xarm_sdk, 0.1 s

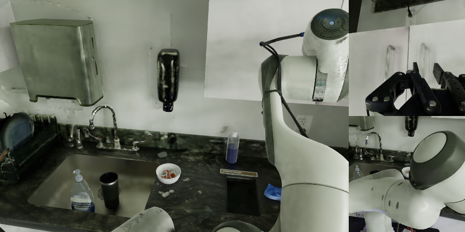R 400 -511 596, 79 -34 -51, 39 92 -1, 34. Camera -404 -139 835, 89 7 -45, 7 -100 0
arm.set_servo_cartesian([400.3, -510.9, 595.6, -179.1, 59.1, 157.8])
arm.set_gripper_position(327)

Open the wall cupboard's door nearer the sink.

arm.set_servo_cartesian([440.6, -525.5, 574.9, -180.4, 59.6, 156.5])
arm.set_gripper_position(328)
